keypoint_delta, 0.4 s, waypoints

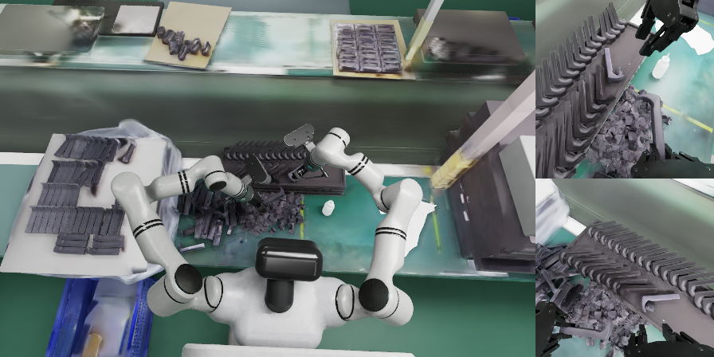R 125 1001 535, -16 96 24, 82 -1 57, 31. L -4 1063 446, 40 91 12, 45 -8 -89, 13. Camera 1233, 1 89 46, 100 -1 0

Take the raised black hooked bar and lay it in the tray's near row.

R496487467488497496486497513 L509493515506494487528492468
